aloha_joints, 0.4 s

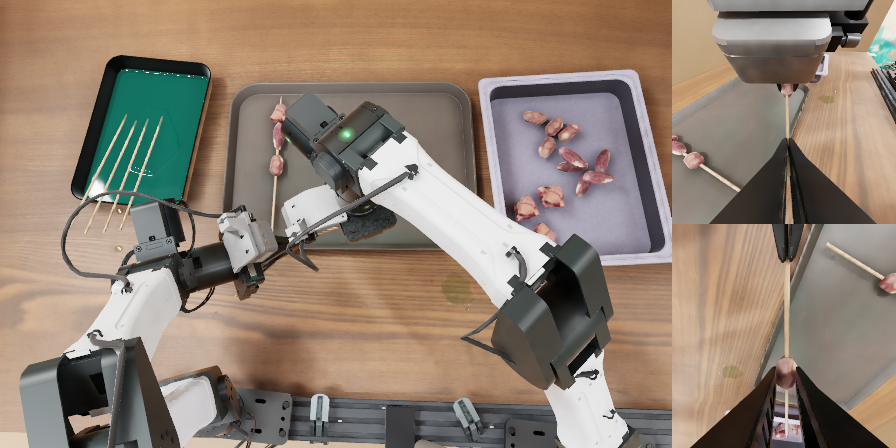R joints 50 127 116 -79 2 -68, 283 79 118, 2 -1 -100, 89 46 1, 20. L joints 21 77 22 -16 68 70, 236 171 103, 43 -83 -34, -89 -46 1, 3. Camera 32 53 880, 29 7 -95, 11 -99 -4
[0.358, 1.347, 0.382, -0.284, 1.185, 1.224, 0.03, 0.873, 2.220, 2.024, -1.372, 0.026, -1.188, 0.21]

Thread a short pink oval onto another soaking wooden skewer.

[0.356, 1.347, 0.382, -0.278, 1.185, 1.224, 0.00, 0.872, 2.224, 2.027, -1.376, 0.034, -1.190, 0.12]
